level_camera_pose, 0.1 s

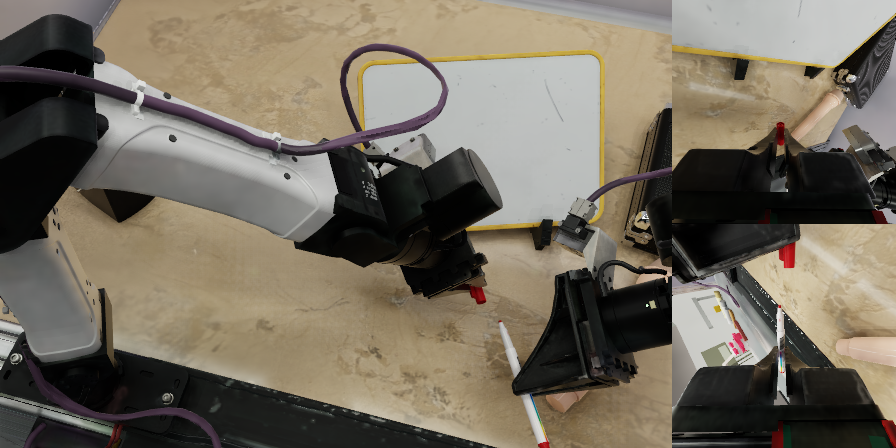R 193 598 187, -75 66 2, 65 75 10, 9. L 151 617 308, 51 79 35, 79 -59 16, 10. Camera 696, 1 86 52, 100 -1 0
R548649297425566502565575510009 L538654327551579535579441516010

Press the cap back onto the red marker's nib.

R548650300425566503566574511000 L540649328557574536574435515000
